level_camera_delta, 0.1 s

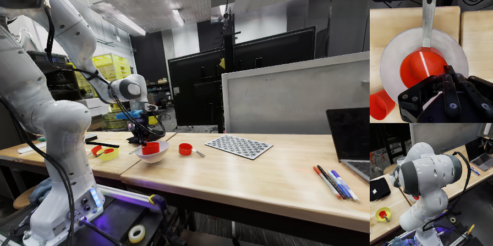R -242 256 704, -3 99 -16, -90 4 43, 4. Camera 337, -3 23 97, 99 13 0

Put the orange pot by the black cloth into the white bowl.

R504524500498500501496
